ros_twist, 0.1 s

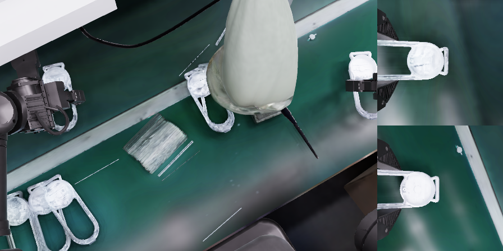R 288 -544 46, 34 -17 -92, -43 -90 1, 64. L 599 98 34, 27 -7 -96, -25 -97 0, 64. Camera 146 11 1051, 25 -14 -96, -49 -87 0

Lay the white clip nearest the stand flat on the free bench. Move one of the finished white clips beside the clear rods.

right_twist: {linear: {x: -0.028, y: 0.023, z: 0.003}, angular: {x: 0.00, y: 0.00, z: 0.00}}
right_gripper: {position: 0.050}
left_twist: {linear: {x: -0.016, y: -0.002, z: -0.003}, angular: {x: 0.03, y: -0.01, z: -0.01}}
left_gripper: {position: 0.048}
